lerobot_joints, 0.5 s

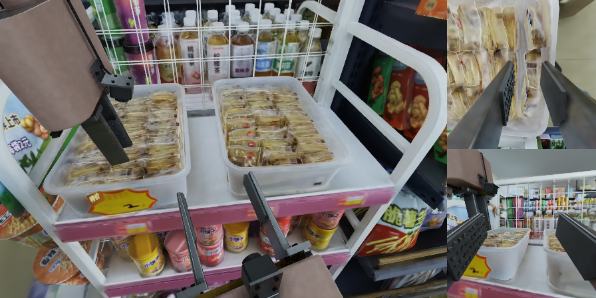R joints -87 59 55 -81 -12 -54 40, 402 -124 133, 47 82 34, 87 -50 0, 71. L joints -124 -111 152 -100 -21 122 -34, 387 47 120, 13 -12 -98, -67 -74 0, 26. Camera 275 -234 345, 59 48 -65, 63 -78 0
{"right_j1.pos": -86.7, "right_j2.pos": 59.4, "right_j3.pos": 54.6, "right_j4.pos": -80.8, "right_j5.pos": -11.6, "right_j6.pos": -53.7, "right_j7.pos": 39.7, "right_grip.pos": 86, "left_j1.pos": -124.5, "left_j2.pos": -110.7, "left_j3.pos": 151.9, "left_j4.pos": -99.6, "left_j5.pos": -20.8, "left_j6.pos": 121.6, "left_j7.pos": -34.3, "left_grip.pos": 31}

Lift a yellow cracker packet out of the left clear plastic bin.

{"right_j1.pos": -86.7, "right_j2.pos": 59.4, "right_j3.pos": 54.6, "right_j4.pos": -80.8, "right_j5.pos": -11.6, "right_j6.pos": -53.7, "right_j7.pos": 39.7, "right_grip.pos": 86, "left_j1.pos": -123.6, "left_j2.pos": -108.7, "left_j3.pos": 153.9, "left_j4.pos": -97.7, "left_j5.pos": -21.3, "left_j6.pos": 117.6, "left_j7.pos": -35.0, "left_grip.pos": 27}
